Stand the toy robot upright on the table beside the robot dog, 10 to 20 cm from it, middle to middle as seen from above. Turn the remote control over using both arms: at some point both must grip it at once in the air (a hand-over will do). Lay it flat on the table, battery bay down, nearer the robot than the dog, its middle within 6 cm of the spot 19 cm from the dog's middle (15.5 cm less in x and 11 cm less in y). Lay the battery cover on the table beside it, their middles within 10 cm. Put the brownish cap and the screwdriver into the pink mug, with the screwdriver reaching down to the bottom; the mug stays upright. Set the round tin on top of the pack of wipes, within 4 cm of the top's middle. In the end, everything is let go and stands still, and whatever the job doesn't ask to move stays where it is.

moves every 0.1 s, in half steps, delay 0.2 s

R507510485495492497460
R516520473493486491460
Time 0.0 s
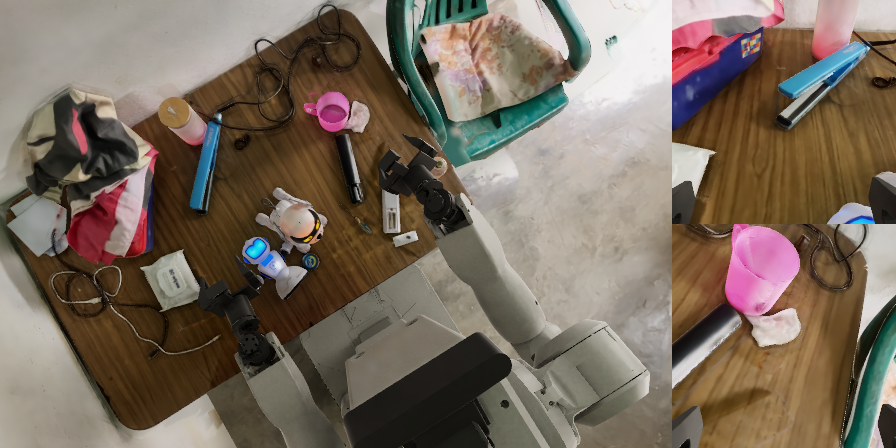C585 R532781317459560568560462570089e613774192 L432787251454541579585496552089e518769118

R527530455489478487470e560480497
R534542443486472485491e570474493
R528532461490480489500
R528530461491480488500
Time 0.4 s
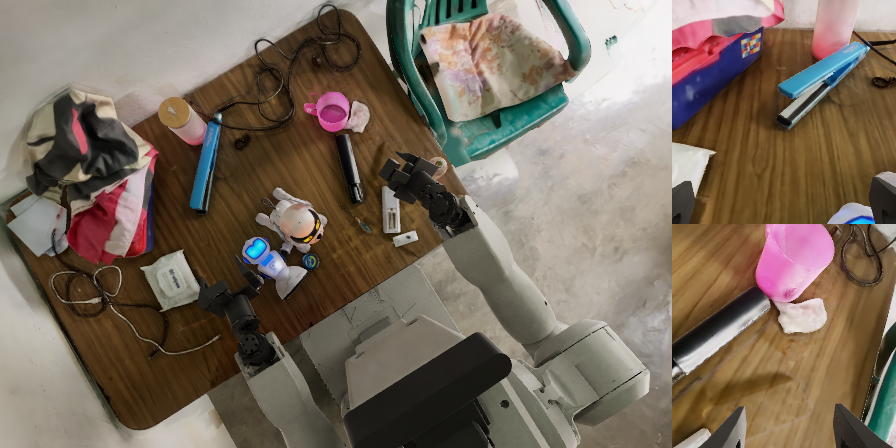C585 R533785310454567558550465579044e620772192 L432787251454541579585496552090e518769118

R530534450488474486500
R527526463491478488500e540482499
R530532457489478487500e535482493
R527534451487476487500
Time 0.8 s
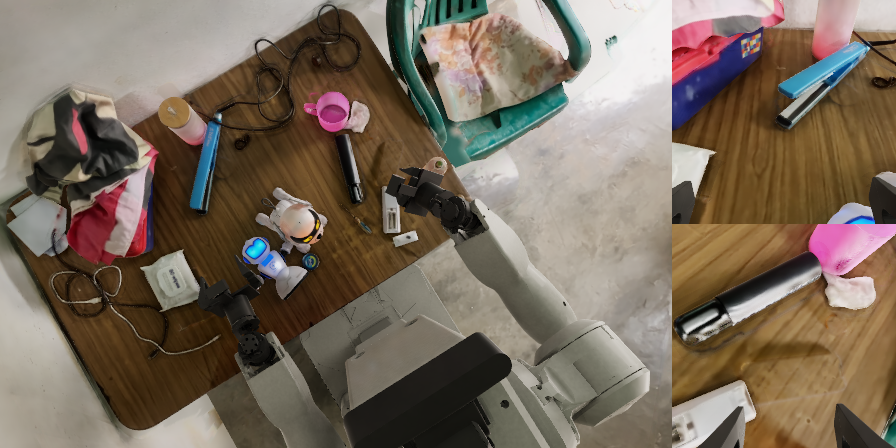C585 R537790301451575545533469589045e631768193 L432787251454541579585496552090e518769118

R518528455489480491500
R531532460491480488500
R532534451488474486500
R525530459488478488500e530482504
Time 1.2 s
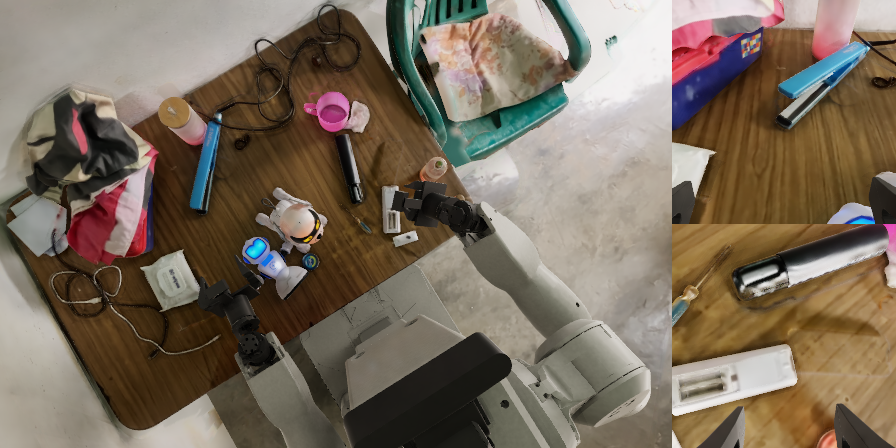C585 R541796292451581532518474595045e638764193 L432787251454541579585496552090e518769118

R530532462491478488500e530482504
R526534453488476488500
R523532458488480488500
R529534464489480487500
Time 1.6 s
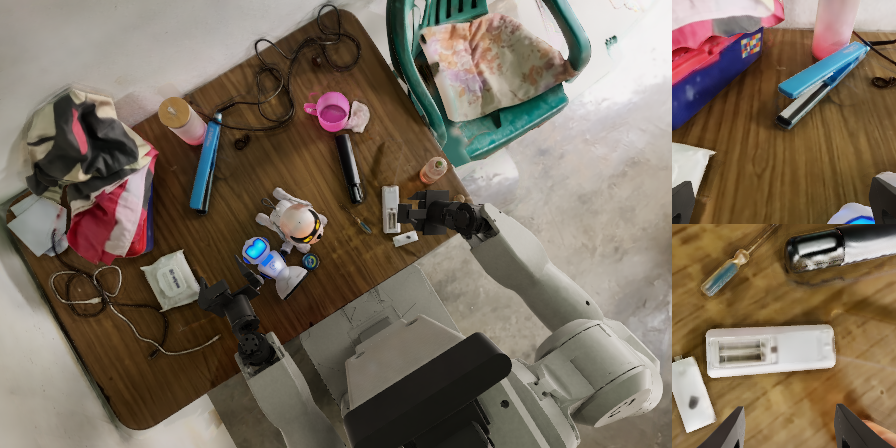C585 R544800283452586518502481598045e644761195 L432787251454541579585496552090e518769118

R526534464490478489500
R524534463490478489500e526484518
R517534475492482490500e514492520
R512534488493486491500
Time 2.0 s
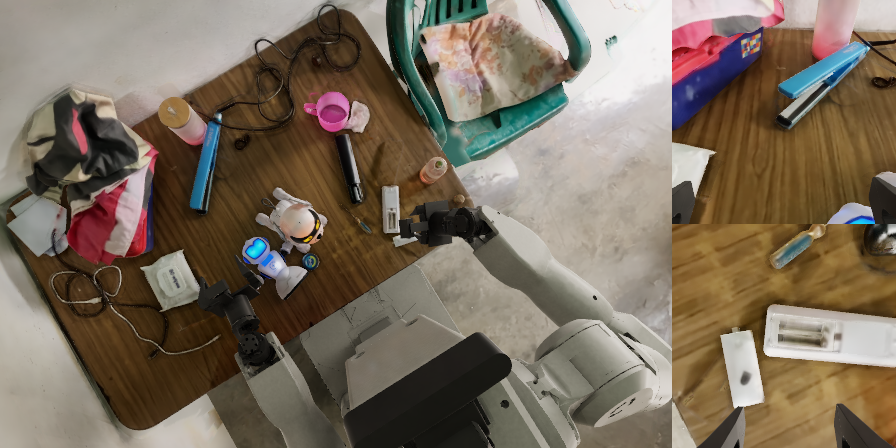C585 R548806275456590503486490599045e650757199 L432787251454541579585496552090e518769118

R508530495494490494500
R505522503498492496500
R506518501498492496500
R506518501499492495500
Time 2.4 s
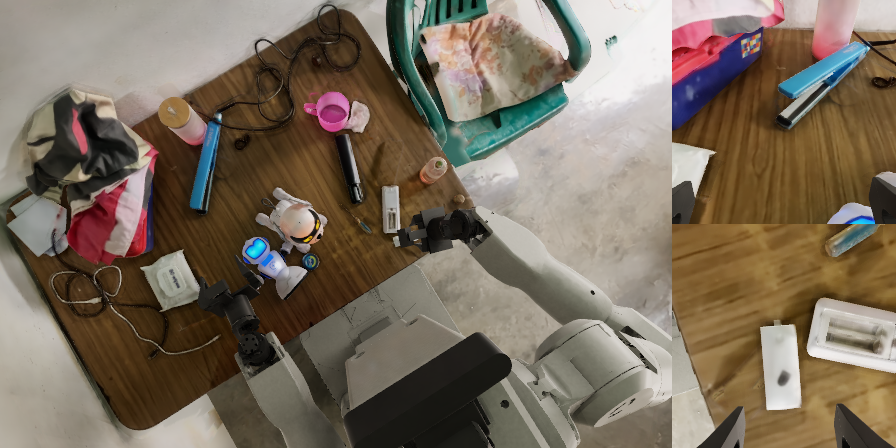C585 R549812270460591494478496597045e652757202 L432787251454541579585496552090e518769118

R504518500499492495500
R506518501498494496500
R507514504499494497500
R505510503
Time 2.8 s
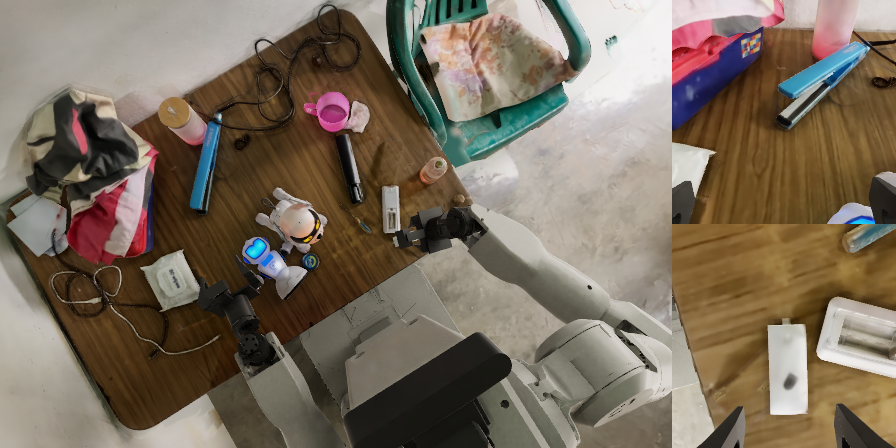C585 R549815269462592490473499596045e652757205 L432787251454541579585496552090e518769118

R503506502
R506504506
R506504506
R507502504
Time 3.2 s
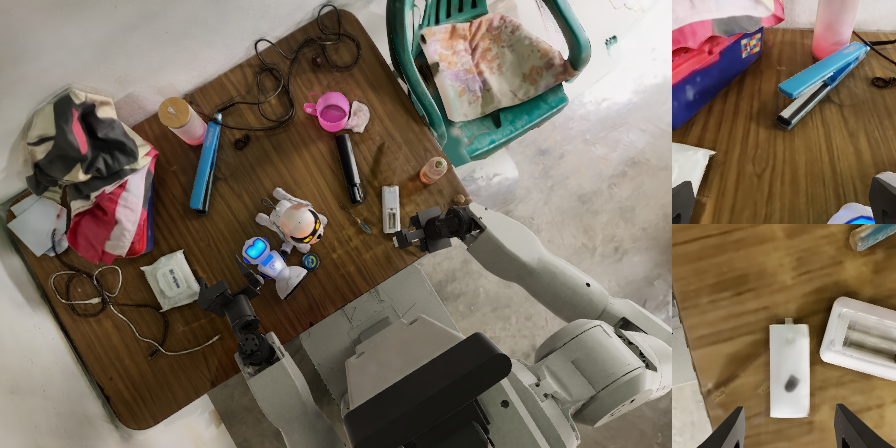C585 R549816269463592489471500596045e652757206 L432787251454541579585496552090e518769118

R505502503
R503502502
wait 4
R500508500
R500516500
R497526501
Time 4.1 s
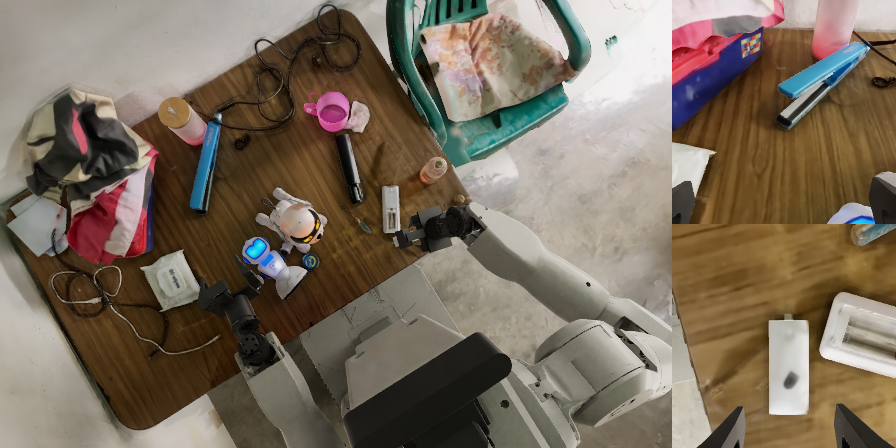C585 R550816269464592489471500596045e652757206 L432787251454541579585496552090e518769118

R494530499
R494520499
R493514500
R493514500
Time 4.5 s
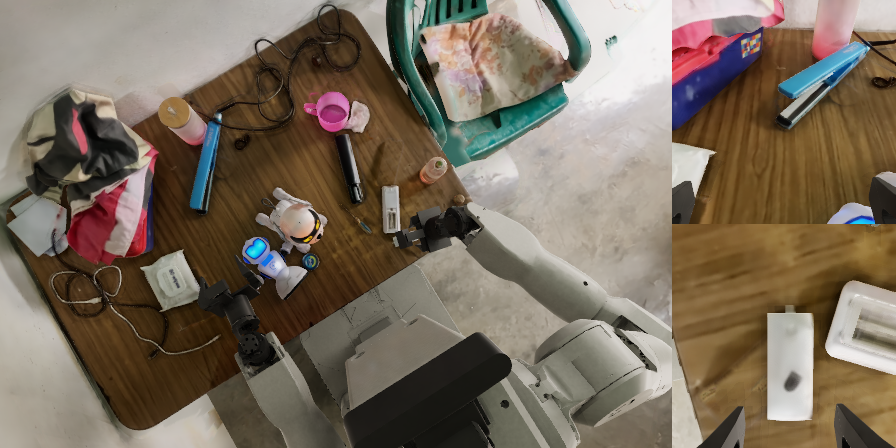C585 R550821270465593489470500595045e652757206 L432787251454541579585496552090e518769118

R493516500
R492516498
R494510499
R496506500
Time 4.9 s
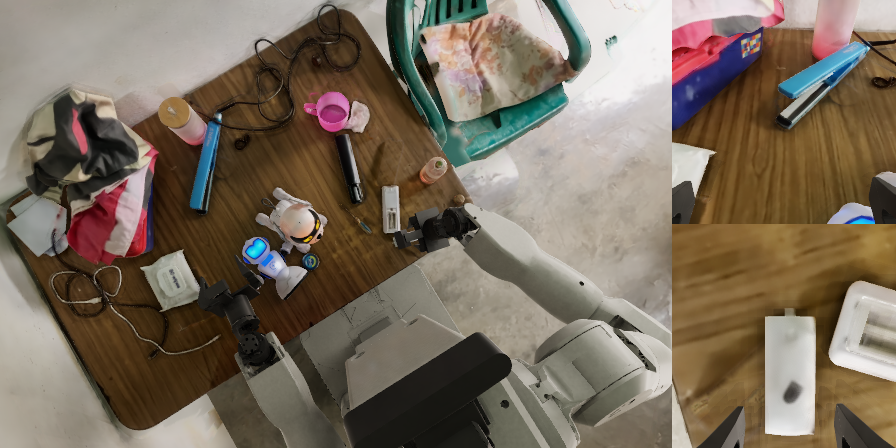C585 R550824269465593489470500595045e650758206 L432787251454541579585496552090e518769118

R496506502
R496506502
R496506500
R496504500
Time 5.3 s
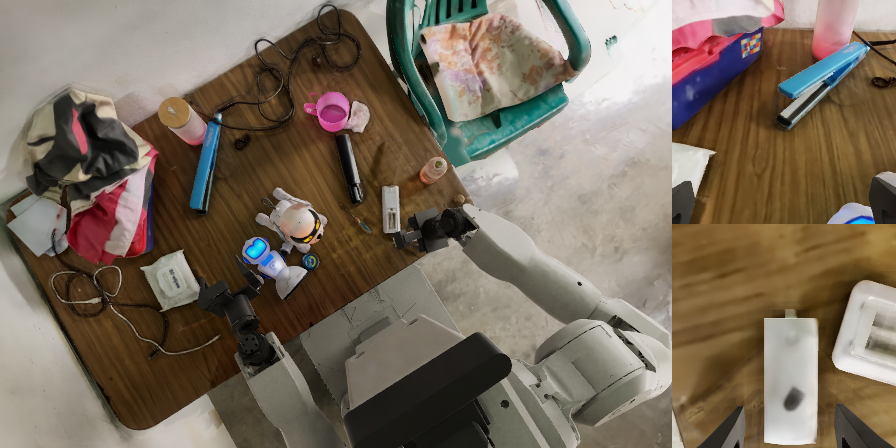C585 R550826269465593489470500595045e650759205 L432787251454541579585496552090e518769118

R496504500
R496506500
R496504500
R496504500
R496504500
R496504500
R496504500
R496504500
R496504500
R497504498500500500460
R496504500500500500460
R498500503503502502468
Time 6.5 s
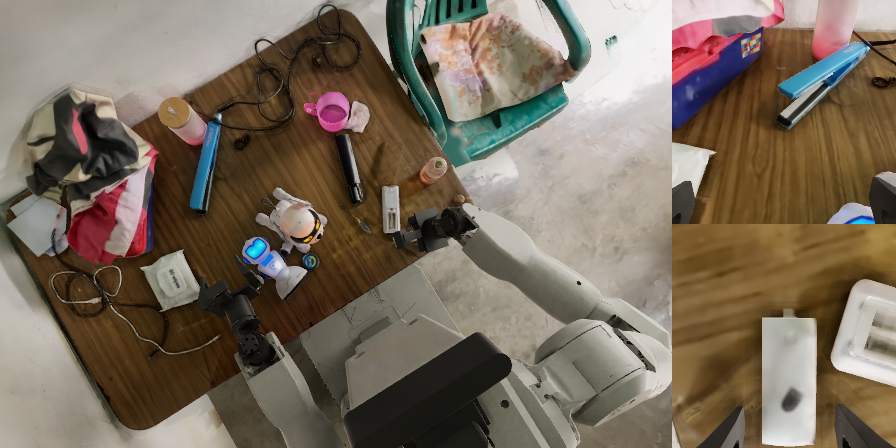C585 R550826269465593488470501595039e650759206 L432787251454541579585496552090e518769118

R498500503502502501475
R499500502502502501475
R498500499500500500475
hold
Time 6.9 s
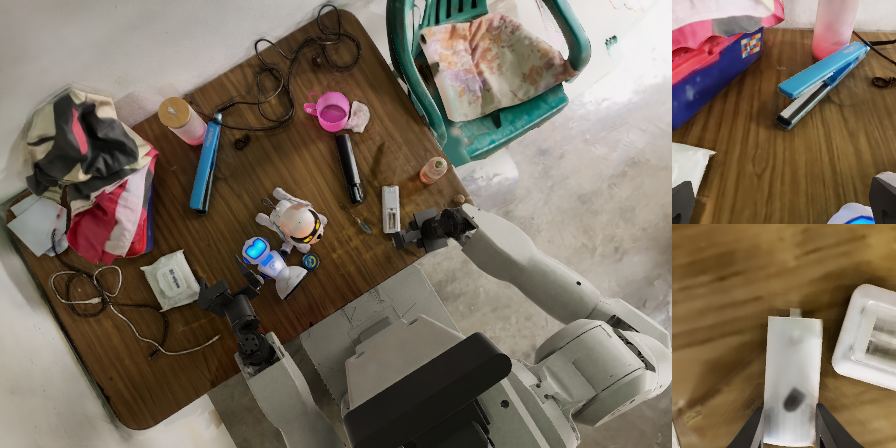C585 R549826269464593489470500595026e650759206 L432787251454541579585496552090e518769118

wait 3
R496476500
R494452499
R468448490
R444458488502498501490
R434470486
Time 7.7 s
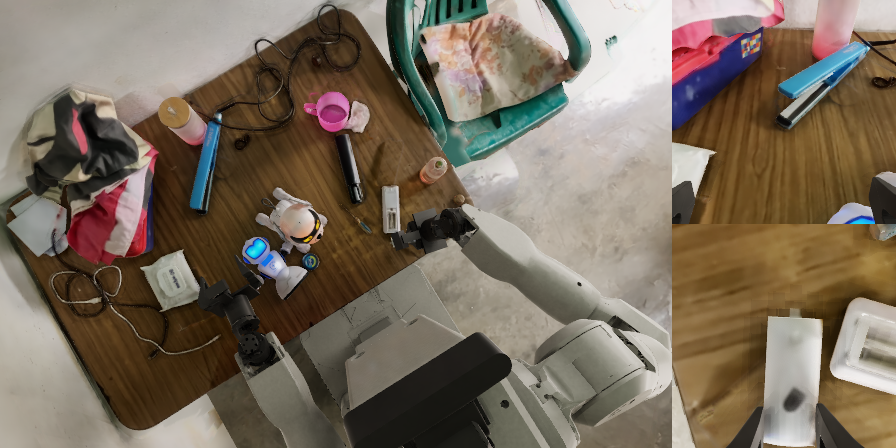C585 R548821268464593489470500595026e649759206 L432787251454541579585496552090e518769118

R429478490501496503490
R425486490
R419494487501496503490
R448494494
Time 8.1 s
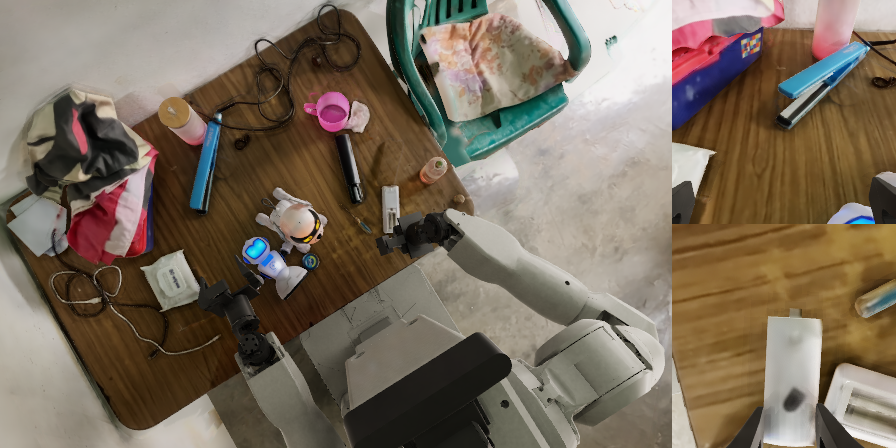C585 R537817265465593489468500595026e645763210 L432787251454541579585496552090e518769118

R449496495500498500490
R444500492e445528498
R434502486500496500490e436532494
R442494488
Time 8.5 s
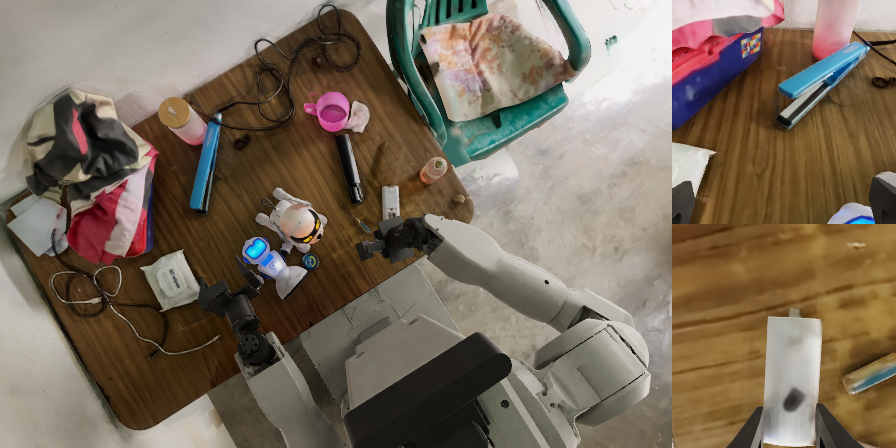C585 R526817263466593488466499594026e636767212 L432787251454541579585496552090e518769118

R461508488
R480524498
R487530502e472510481
R485522498e471510478
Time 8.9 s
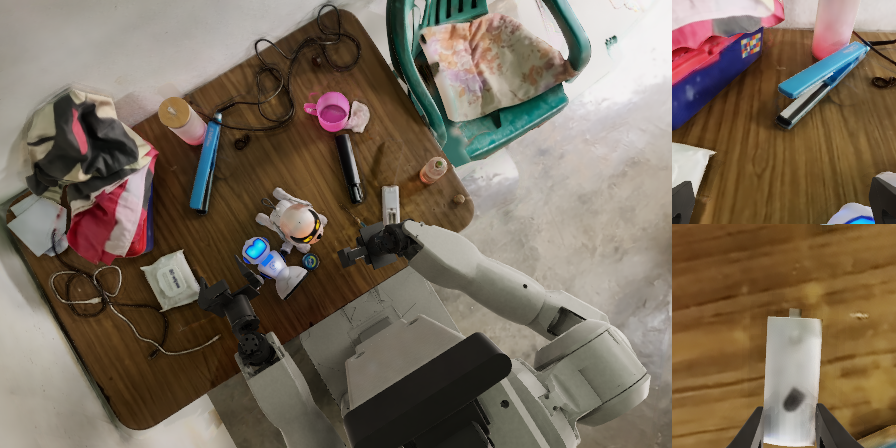C585 R516818260465593487465500594026e627772210 L432787251454541579585496552090e518769118

R480514490
R487512495497498501490
R490512497
R493514500e485504486
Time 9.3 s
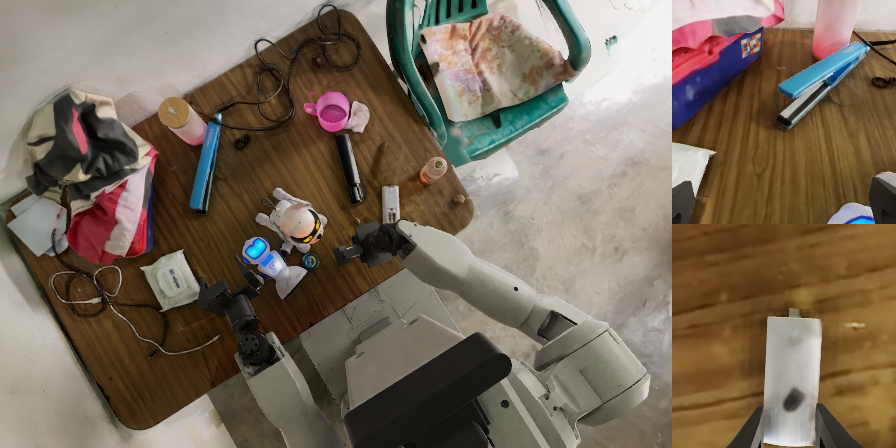C585 R513822260465593488466499594026e623773208 L432787251454541579585496552090e518769118

R493508500e484504484
R490506494
R492506493
R498506496
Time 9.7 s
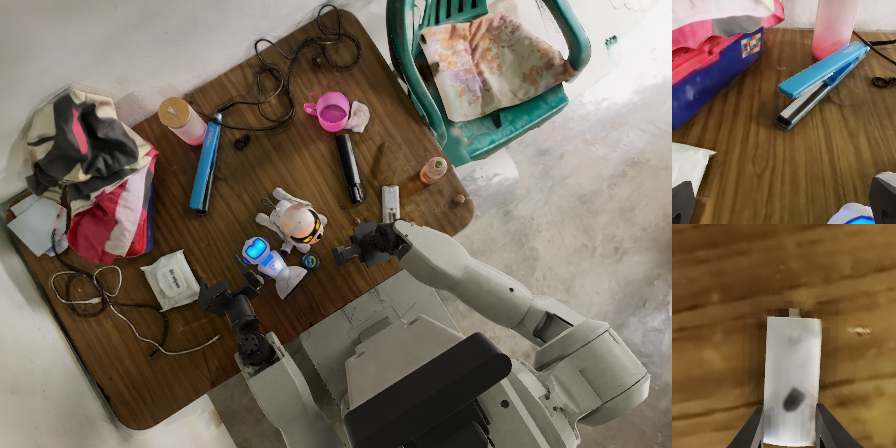C585 R512824261465593488465499593026e621774207 L432787251454541579585496552090e518769118

hold
hold
hold
R500500500499500502520
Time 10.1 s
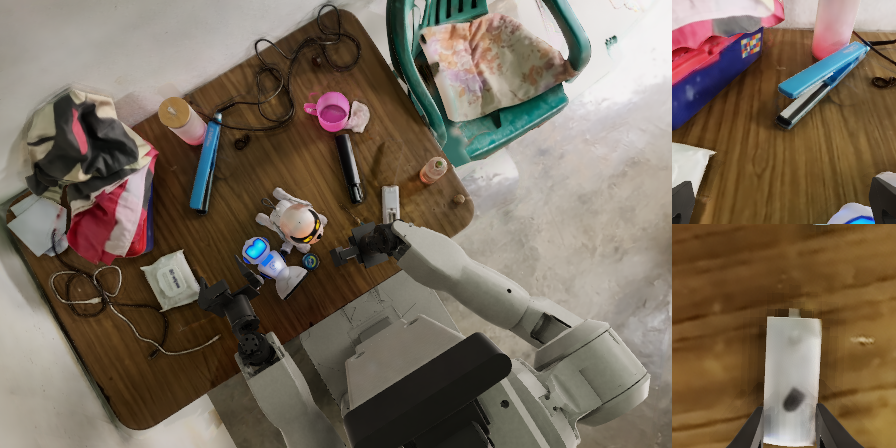C585 R512824260465593487465500594026e620774206 L432787251454541579585496552090e518769118

R502500501499500502520
R501500498500500500518
hold
hold
hold
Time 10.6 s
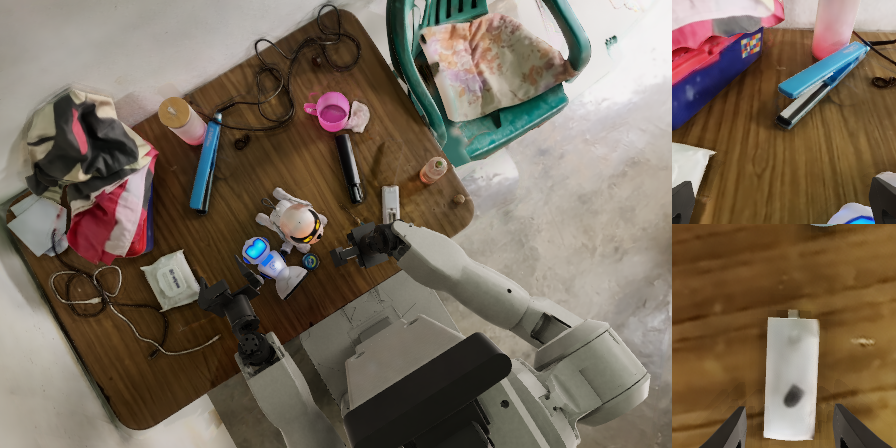C585 R512824260465593487464499593044e620774206 L432787251454541579585496552090e518769118

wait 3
R500476500
R502452501
R529430506504494498500
R559426514508490495500
R578454519508490491500e566474523
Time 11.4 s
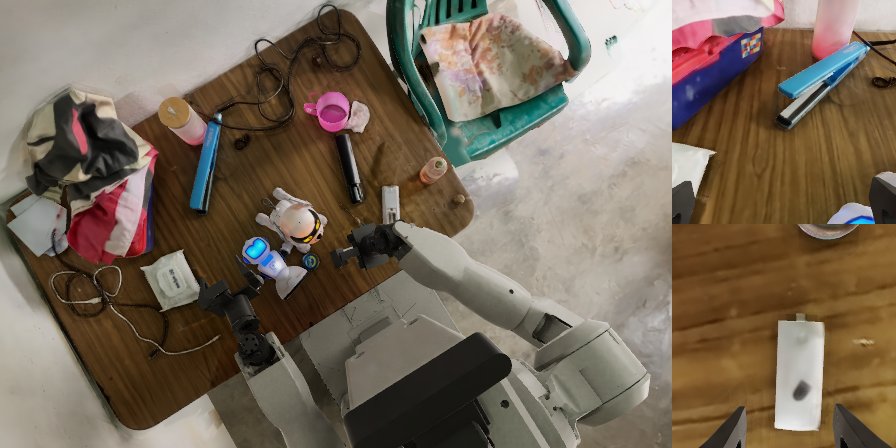C585 R512819259465593486464501593044e622773207 L432787251454541579585496552090e518769118

R584482520508490491500e568470515
R578498507505490491500
R579498505503488490500
R576494509505488491500
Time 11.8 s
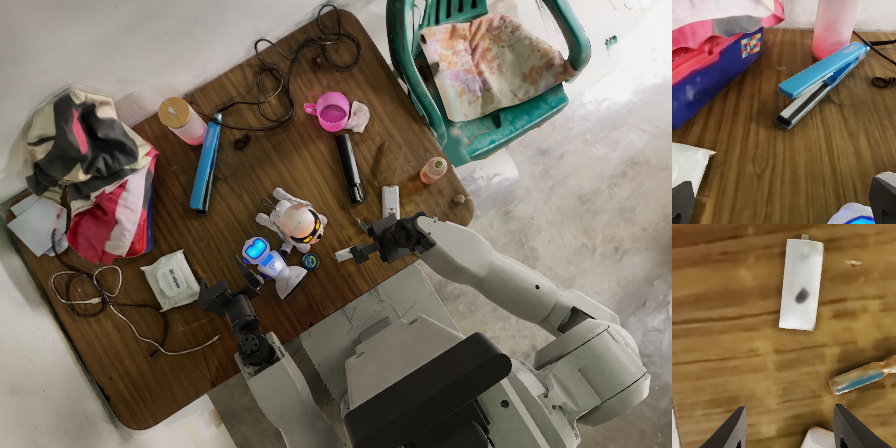C585 R526811263471595489458497591044e633769212 L432787251454541579585496552090e518769118

R579494517505490491500
R576492520505490491500e573452537
R572494520505488491500e571448545
R578492530509486489500
